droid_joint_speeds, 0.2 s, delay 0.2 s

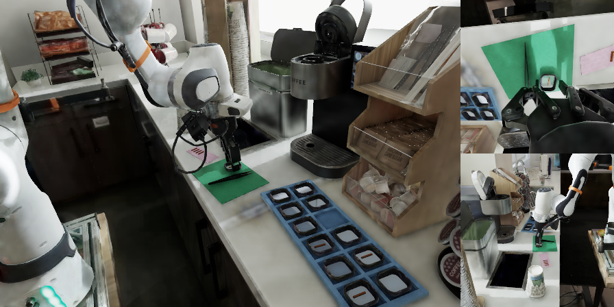R joints 1 9 14 -141 -13 156 33, 490 133 19, 12 -2 -99, 14 99 0, 56. Camera 193 -551 468, 34 80 -49, 89 -44 -9

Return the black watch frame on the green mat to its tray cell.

[0.00, 0.02, 0.00, 0.02, 0.00, 0.00, 0.00, 0.82]
